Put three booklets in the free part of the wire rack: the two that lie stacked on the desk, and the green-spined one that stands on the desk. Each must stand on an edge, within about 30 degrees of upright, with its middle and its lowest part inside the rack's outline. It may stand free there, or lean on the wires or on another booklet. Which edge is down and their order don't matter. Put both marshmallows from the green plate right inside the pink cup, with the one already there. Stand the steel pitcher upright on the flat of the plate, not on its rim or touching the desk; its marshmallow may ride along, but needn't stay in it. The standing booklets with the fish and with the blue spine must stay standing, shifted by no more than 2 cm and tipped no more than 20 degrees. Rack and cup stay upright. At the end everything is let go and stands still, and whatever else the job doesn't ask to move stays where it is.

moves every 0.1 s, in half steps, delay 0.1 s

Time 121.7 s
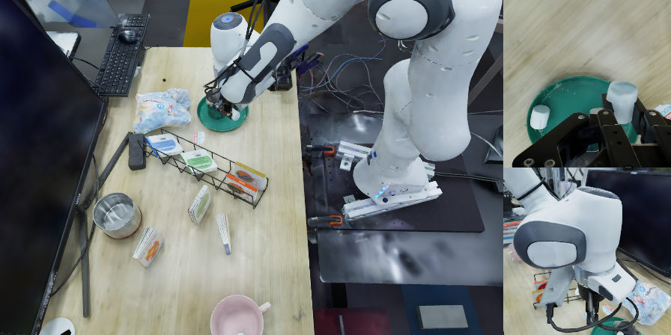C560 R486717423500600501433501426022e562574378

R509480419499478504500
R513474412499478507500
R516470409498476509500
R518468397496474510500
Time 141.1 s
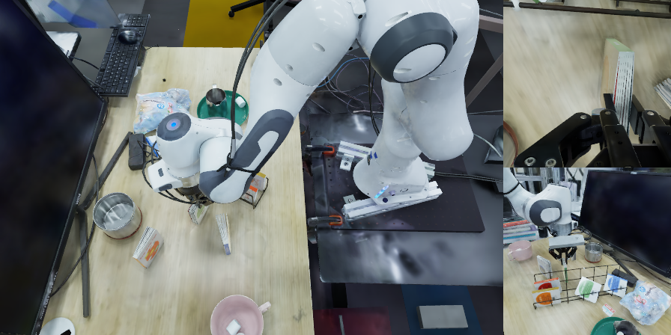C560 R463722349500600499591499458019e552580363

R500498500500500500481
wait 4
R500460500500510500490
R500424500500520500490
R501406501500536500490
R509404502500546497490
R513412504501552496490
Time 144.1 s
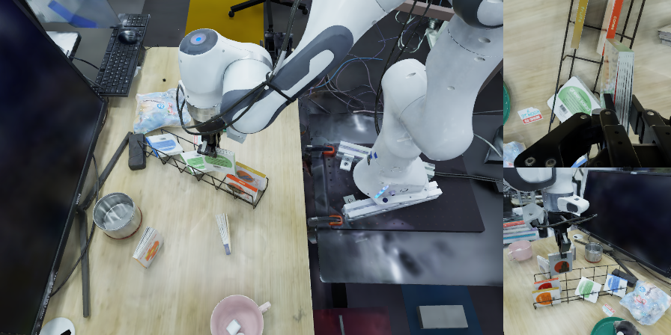C560 R477691372501600497471497404019e582568376

R512504525504522501490
R511504526504520501490
R513504528504520501490
R513504528504520501490
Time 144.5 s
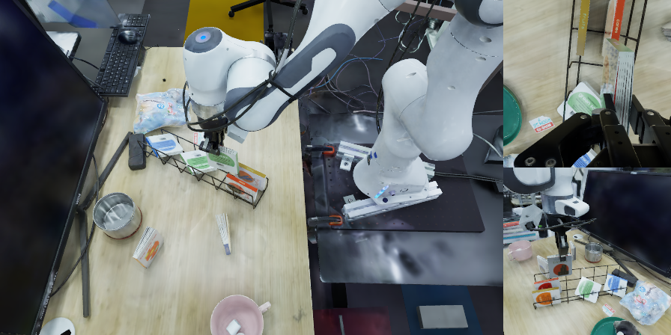C560 R479692375501600497462497408019e583567376

R511504526504520501490
R509502522504516501490
R508500518506512500490
R503500514506508500490
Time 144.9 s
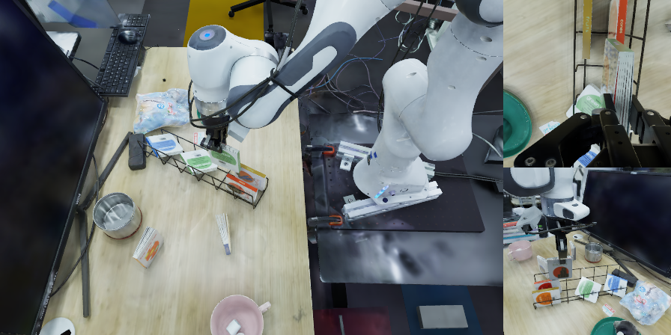C560 R480693377501600497455497411019e583567377

R503498511504506501490
R502498510504504501490
R502498510504504501490
R502498510
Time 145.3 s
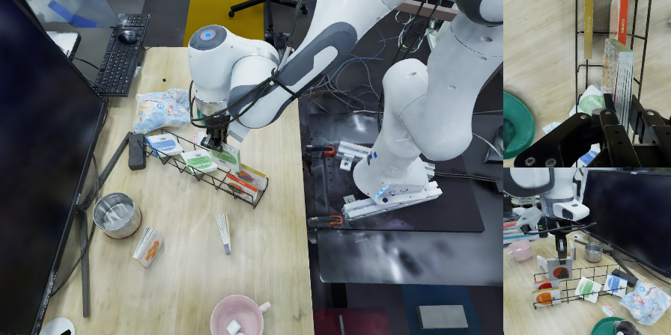C560 R481693378501600498453498412019e584567377

R500498506
hold
hold
hold
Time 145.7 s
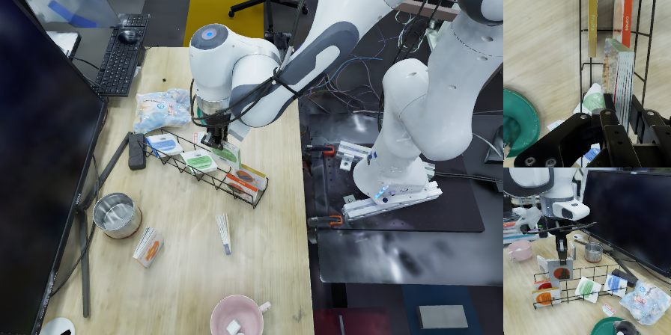C560 R481693379500600499452499412019e584567377

hold
hold
hold
hold
hold
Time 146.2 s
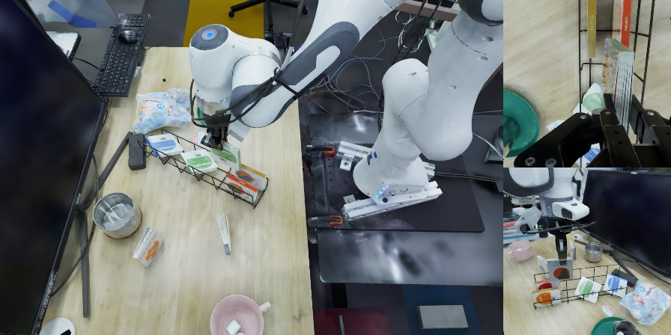C560 R481693379500600499452499412019e584567377

hold
R500528500
R500556497
R500582497
R498598496
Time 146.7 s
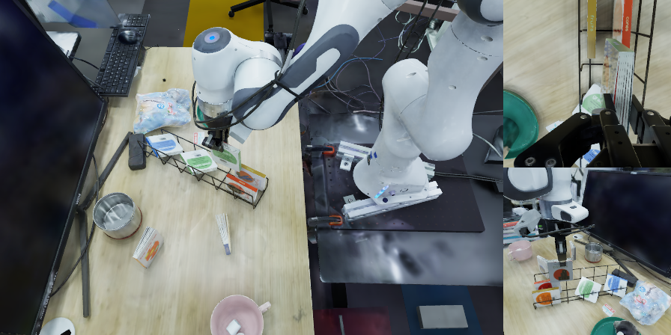C560 R481695379499600499452499412019e583567377

R496600496
R493590496
R490578499
R490552499
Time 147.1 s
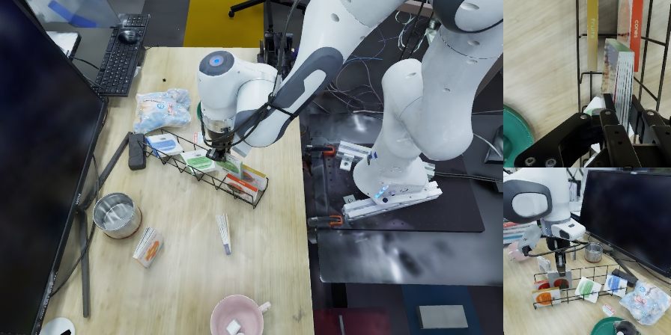C560 R482708378499600500451499413019e575569375

R492544500
R491538498
R491536498
R491536498497496500490
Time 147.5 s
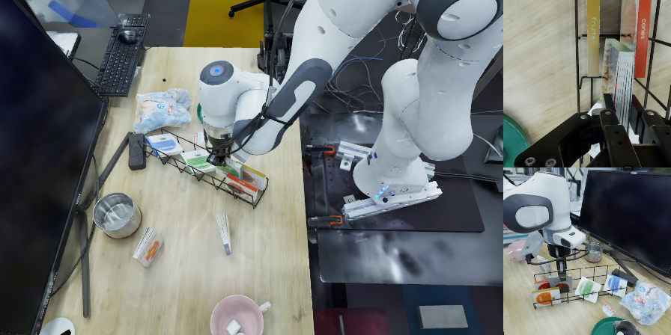C560 R482713378499600500451500413019e570571373

R494534497
R494534497
R496534496
R496534496
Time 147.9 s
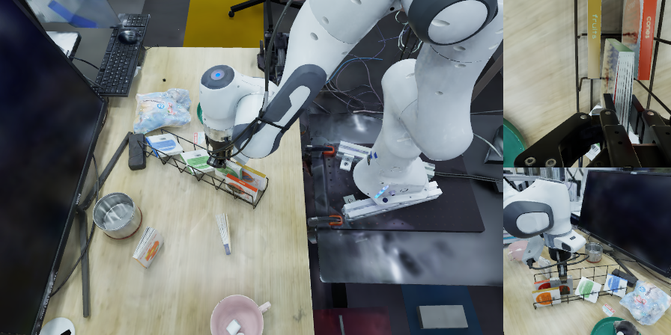C560 R481716378499600500452499413019e568571372

R496528496
R496522496
R496516496
R496514496
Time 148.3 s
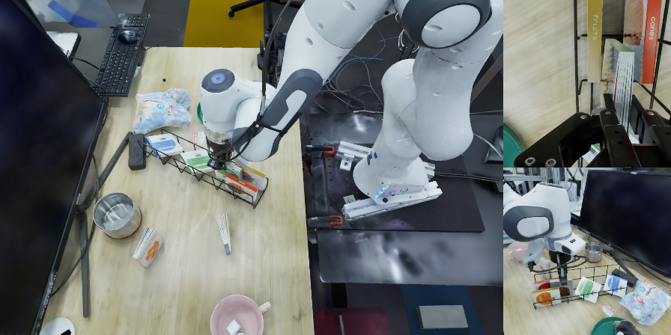C560 R482719378499600500452499412019e566572372

R494512497
R494508500
R494504503
R493500505
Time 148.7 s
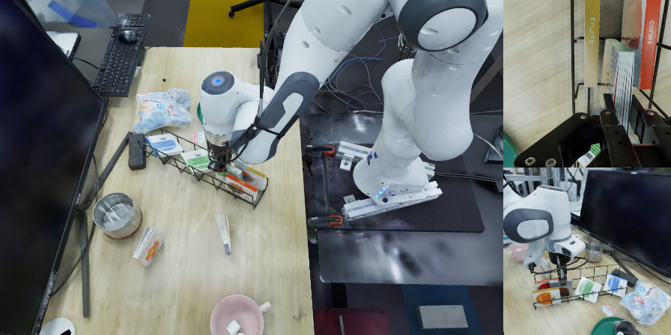C560 R482720377499600499453498412019e564573371

R496498504
hold
hold
hold
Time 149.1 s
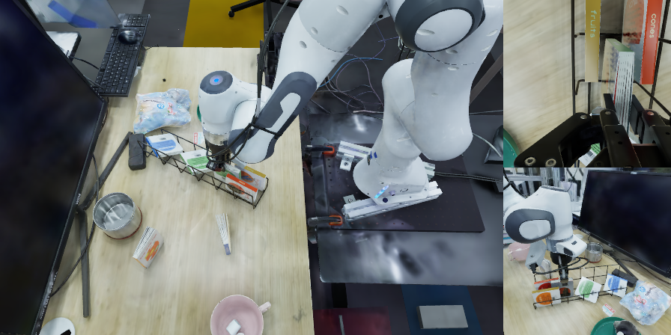C560 R481720378499600499453498412019e564573371

hold
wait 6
R503500500499500499525
R503500500499500499525
R503500500499500499525
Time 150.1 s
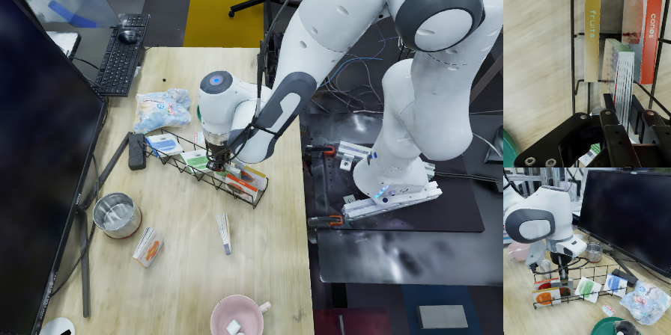C560 R481720378499600499453498412023e564573371

R503500500499500499516
R503500500499500499508
R501498499
hold
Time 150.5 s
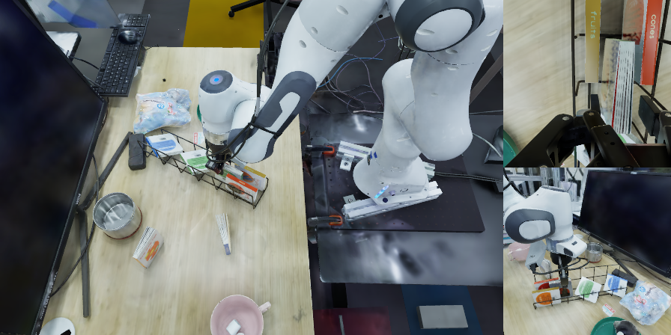C560 R481721378499600498453498412044e564573371

hold
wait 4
R503454508500496500500
R504410517500494500500
R506410546501484501500
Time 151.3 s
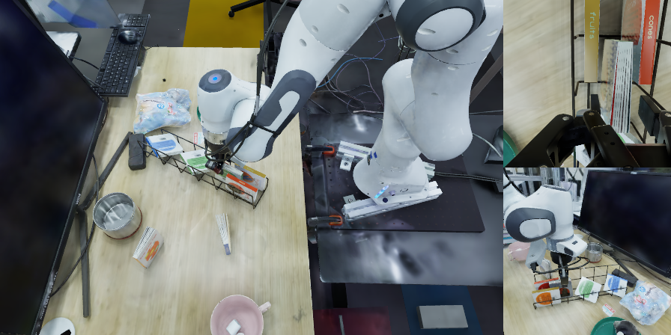C560 R481719378500600498453498412044e565573372

R512426576503476503500
R518454595503470503500
R520482576503476500500
R522494574503474500500
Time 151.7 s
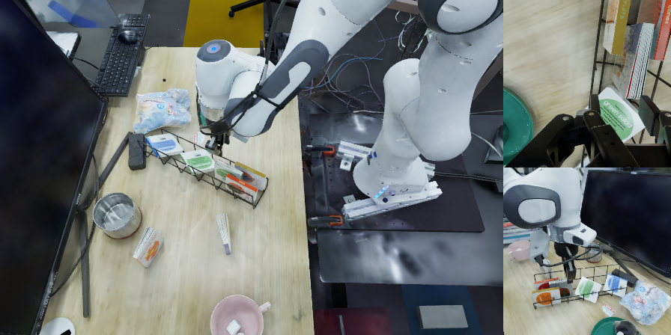C560 R480708387499600497463497407044e573570376

R520498576503470500500
R519498588503464500500
R516496569503474500500
R513498572503474500500
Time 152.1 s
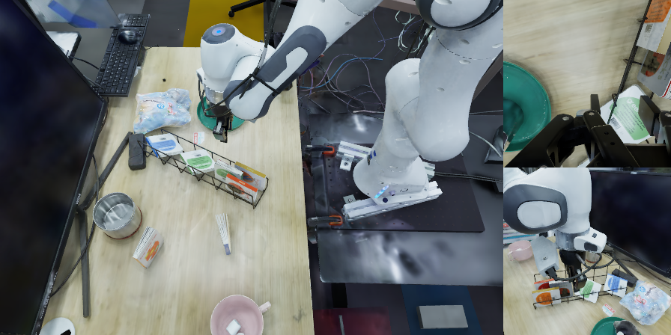C560 R483707399500600497477497403044e574569378

R510502575503470500500
R508504586503466500500
R509514597503464500500
R506522600503464500500
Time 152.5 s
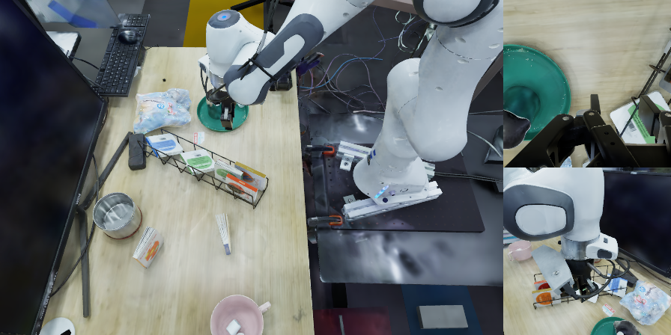C560 R485706410500600497493497400044e574570380

R504532599503464500500
R502540599504464498500
R502548599504464498500
R499552602506462500500
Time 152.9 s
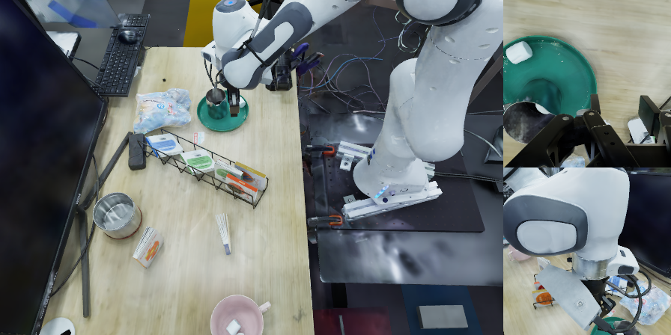C560 R488709423500600496511496401044e571571382

R495544577506474500500
R494546578507474501500
R492548580507472501500
R493552588507468501500
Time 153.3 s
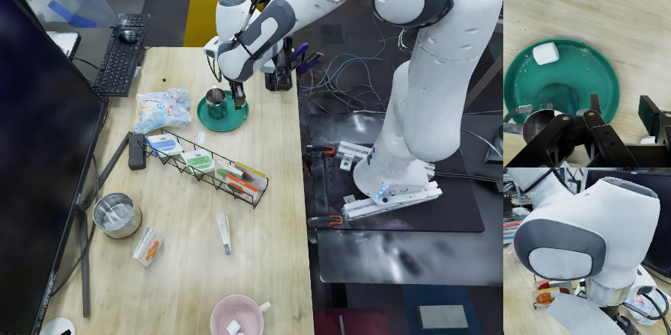C560 R489714434501600495526495404044e564574385

R492548577509476502500
R490546573509478502500
R489542563509480502500
R488538557509482502500
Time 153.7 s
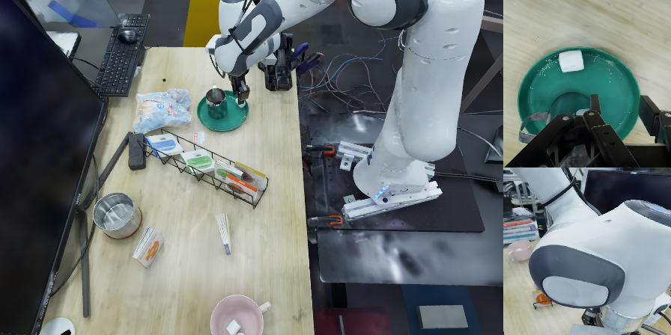C560 R490719443501600495539495408044e558577388

R490534553509486502500
R491532549509488502500
R491528543509490502500
R490526540509492502500
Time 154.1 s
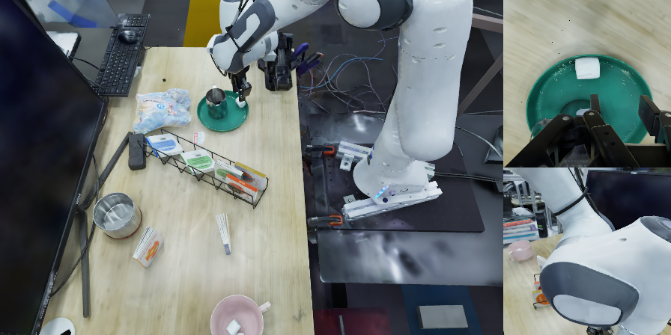C560 R491722448501600495546495411044e555579390

R490524537509492502500
R490524537507492504500
R490524537507492504500
R490522532509496502500
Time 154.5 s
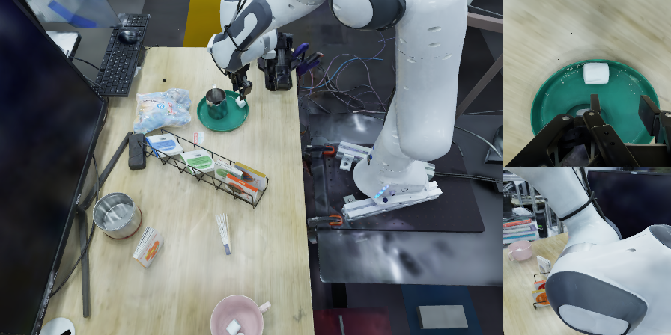C560 R491723451501600495550495413044e554581392

R491520527509498502500
R490518520509498502500
R491516519509500502500
R491514519509500502500
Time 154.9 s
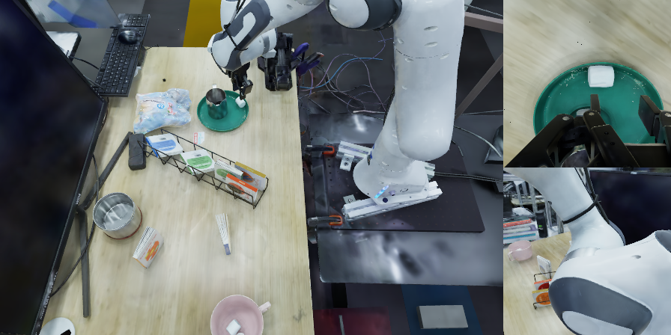C560 R491724452501600495551495414044e553581393

R491514519509500502500
R494514516507500501500
R496510510
R497506506
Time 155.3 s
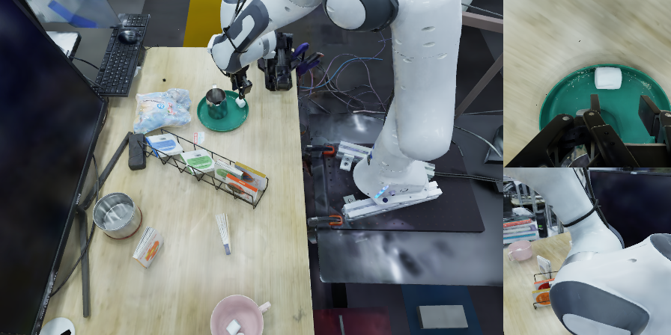C560 R490725454500600498552498414044e552582393

hold
hold
R499496499
R500496497
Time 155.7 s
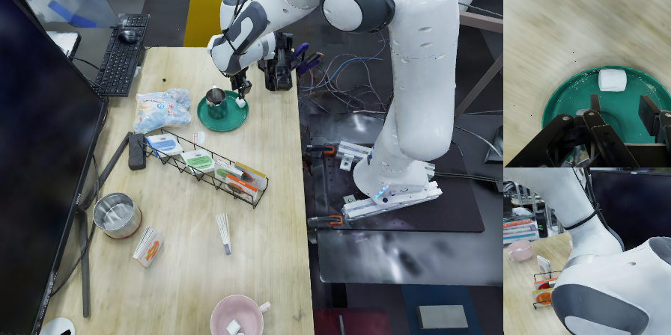C560 R489726455500600499552499414044e551583393

R500496497
R503498497
R503498497
R503498497
R503498497
R503498497
R501520499500500500506
R500538500500500500506
R499548501
R499554504
R500552508
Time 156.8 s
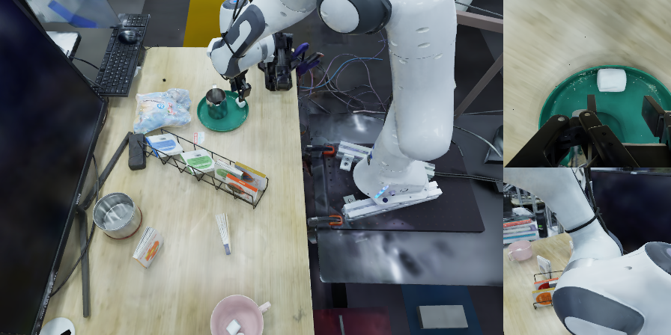C560 R489729454500600499551499414050e549584393

R499546510
R498538511
R495534512
R495526512
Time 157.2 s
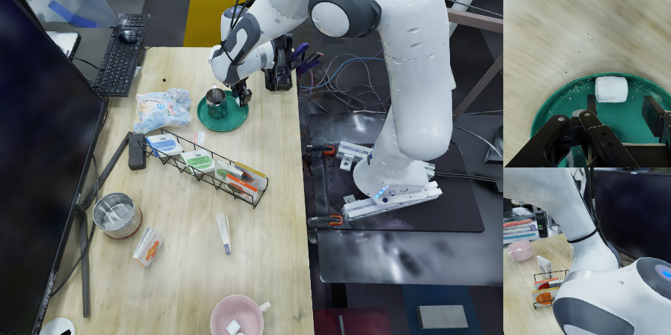C560 R490735454501600499551499414050e546587395

R496524510
R498524509
R500524506
R499522507
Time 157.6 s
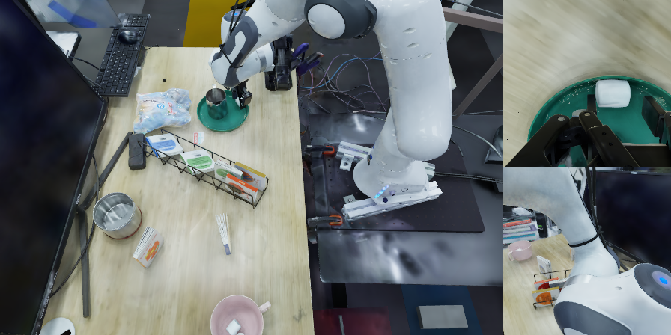C560 R490737454501600499551499414050e545588395

R499518507
R498514509
R498510509
R498508509
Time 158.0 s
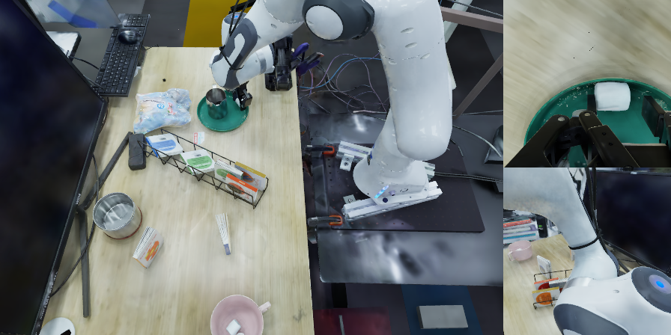C560 R490739453501600499551499414050e544589396

R498508509
R498508509
R497506506
R497504503
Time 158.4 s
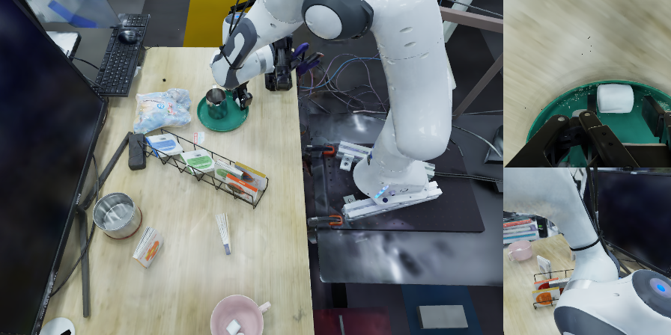C560 R490740454500600499551499414050e544589396

hold
hold
hold
hold
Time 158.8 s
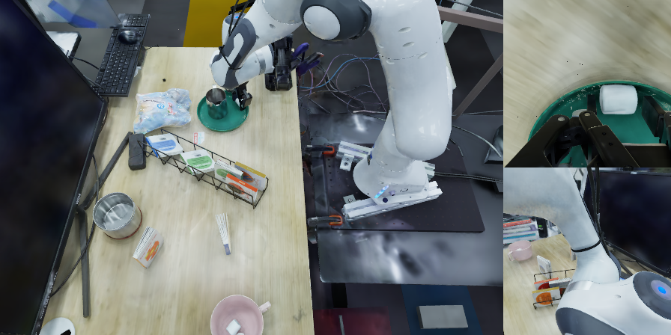C560 R490740454500600499552499414050e543590397

hold
R501498499500502500473
R501498499500502500473
R501498499500500500476
R503498500500500500485
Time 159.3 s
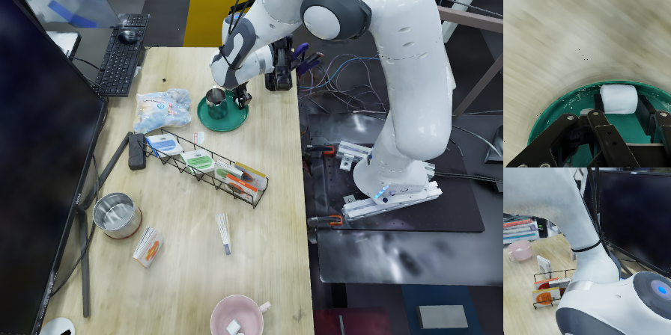C560 R490740454500600499552499414033e543590397

R503498500500500500495
hold
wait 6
R502458486
R502416472
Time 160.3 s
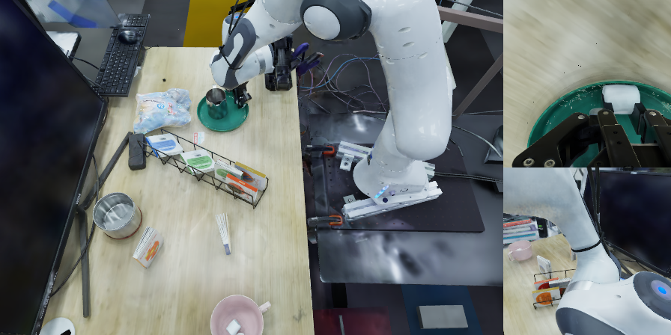C560 R490740455500600499552499414023e544589396

R503406443499498501500
R507410412494498500500
R515426392493496499500
R520452410494498497500
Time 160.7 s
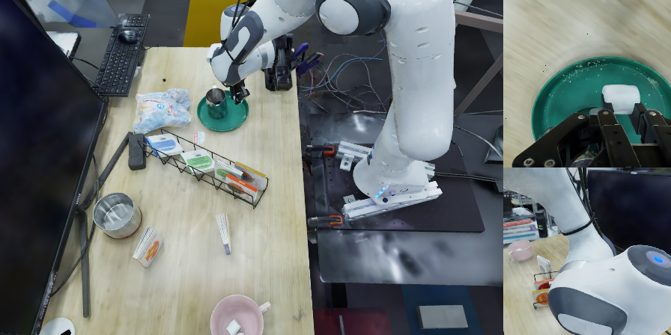C560 R487730450497600500553502415023e549584392

R523458413494498497500
R523458413
R520454407497498497500
R516460423
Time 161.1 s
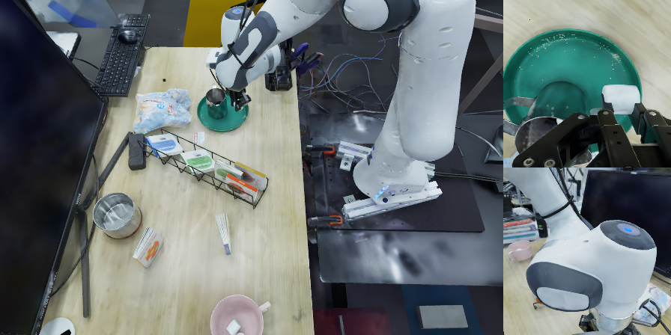C560 R488725438497600498555500416023e556578388

R515456419497498500500
R516454417
R517452410497498500500
R517460426
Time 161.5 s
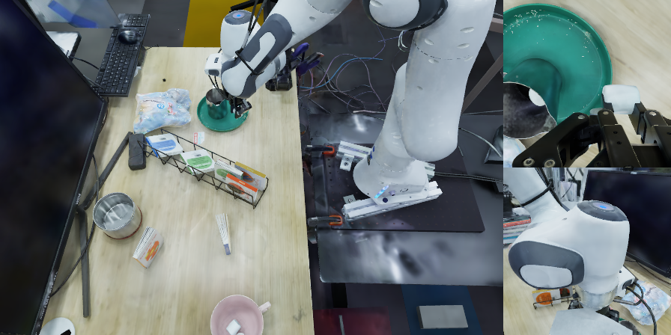C560 R488720427496600498556500417023e563574384

R516458423497498500500
R518456419497498500500
R516452409
R515460421497498500500
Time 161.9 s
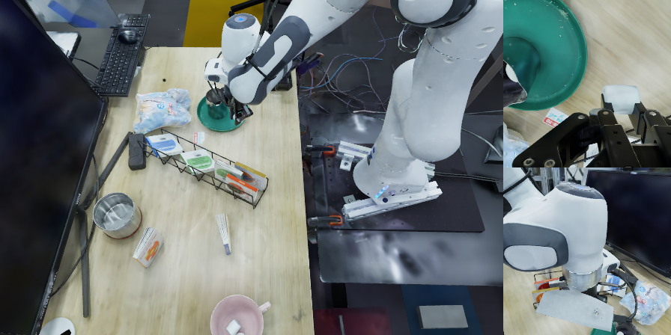C560 R489715416494600497558501418023e570571382

R515458419
R518456416496498499500
R517452407496498499500
R516460423
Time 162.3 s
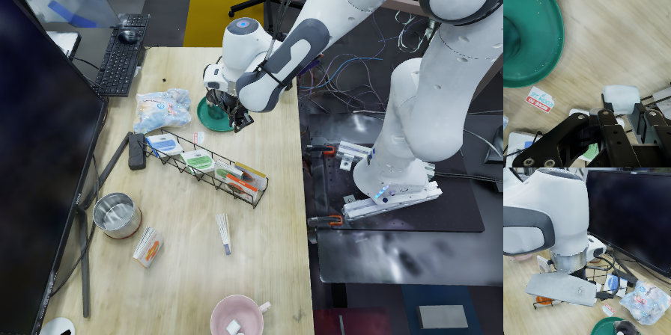C560 R488710405492600496559501419023e577569380

R518458421497498497500
R519458420497498497500
R519454409497496497500
R518462427
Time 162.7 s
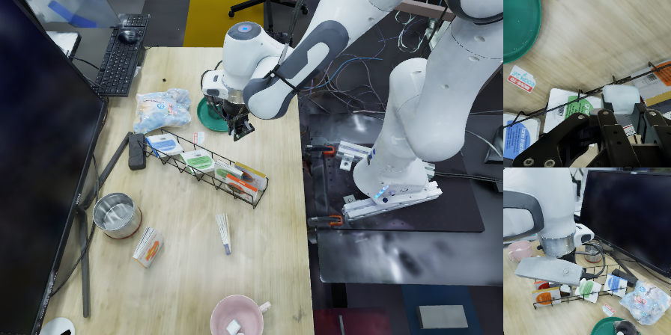C560 R488705394491599495561501421023e584567379

R518462424
R519462423499498499500
R519458411
R519466428
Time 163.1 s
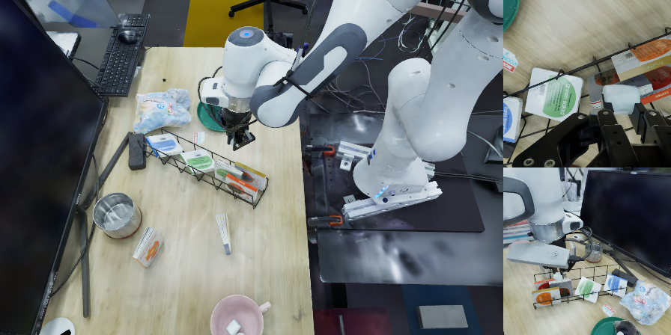C560 R488700383490599493562501422023e590567378

R519468426500498497500
R521472421500498497500
R520472410500496497500
R519478428
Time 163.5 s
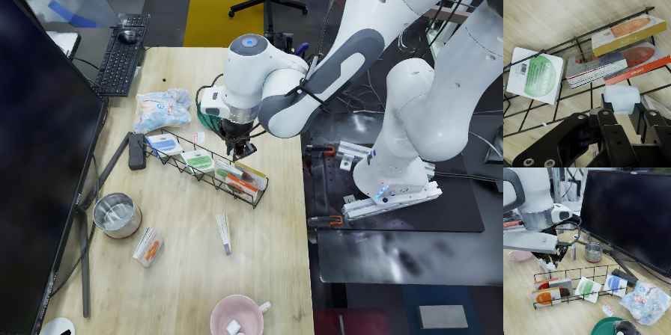C560 R489697371488599492564501423023e594566377

R519484426498498496500
R518488421498498496500
R517490407497498497500
R516492423
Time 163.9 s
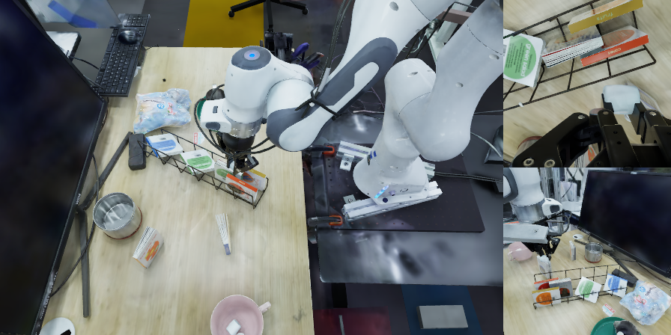C560 R489695360488599492566502425023e595566376

R513496420
R508500418497500500500
R506504405
R504504422
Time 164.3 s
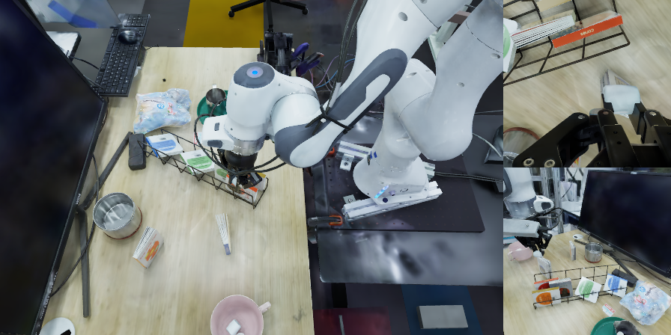C560 R491695348488599490568501426023e595566375

R501512419497500500500
R496518415
R496524404497500500500
R494520421
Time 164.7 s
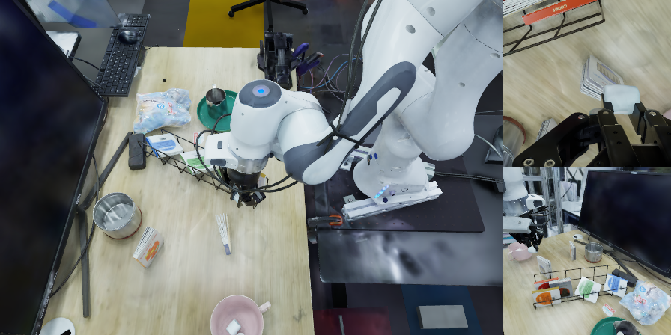C560 R492695337487599489569501427023e594566373

R492522417497500500500
R489522411
R491524400497500500500
R491520415
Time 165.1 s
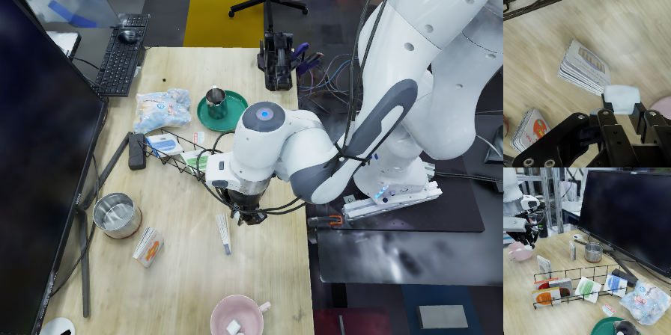C560 R492697326486598488570502429023e590567371

R492522414499500499500
R490524410497498500500
R491526400
R492522417
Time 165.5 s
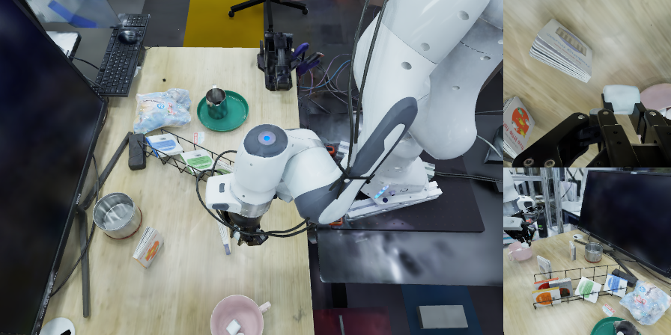C560 R493700314485598486571501430023e585567367

R492524414499498499500
R490524410
R491526400499498501500
R492524417
